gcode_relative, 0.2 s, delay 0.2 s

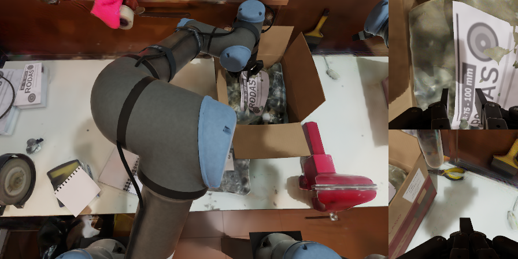R 678 -583 366, 48 22 -85, 42 -91 0, 0. L 643 -220 194, 5 -15 -99, -1 -99 15, 33. Camera 82 6 890, 44 -3 -90, -3 -100 2

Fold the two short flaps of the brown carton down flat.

T1 G91 G1 X0.0 Y0.0 Z0.0 A0.0 B0.0 C0.0 S0.1
T2 G91 G1 X0.4 Y-0.6 Z8.7 A0.0 B0.0 C0.0 S32.1
